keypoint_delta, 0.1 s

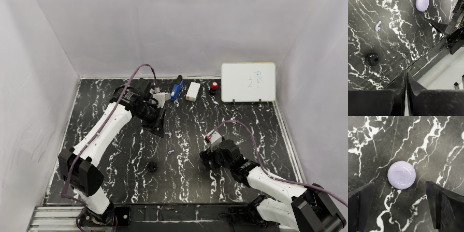R 167 925 372, -44 64 62, 80 -2 60, 79. L -42 750 394, 55 83 7, 77 -48 -42, 0. Camera 975, 0 84 54, 100 0 0

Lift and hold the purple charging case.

R501498500496498499504500503 L511494495512490499518488508
